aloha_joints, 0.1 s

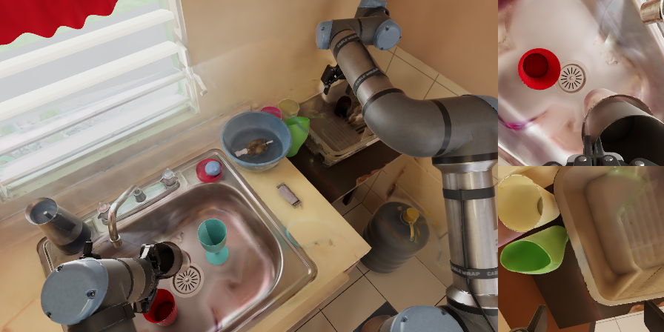R joints -117 -144 -41 -95 101 -7, 668 -739 251, -6 25 -97, -37 -91 -21, 88. L joints -98 -79 -126 -49 77 -61, 410 62 340, 23 -25 -94, 74 -58 34, 5. Camera 128 18 1050, 47 -33 -82, -57 -82 0
[-1.703, -1.376, -2.207, -0.860, 1.349, -1.069, 0.05, -2.042, -2.522, -0.708, -1.659, 1.767, -0.124, 1.00]

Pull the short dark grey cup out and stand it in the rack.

[-1.770, -1.419, -2.341, -0.366, 1.139, -1.147, 0.00, -1.977, -2.458, -0.674, -1.990, 1.844, 0.071, 1.00]
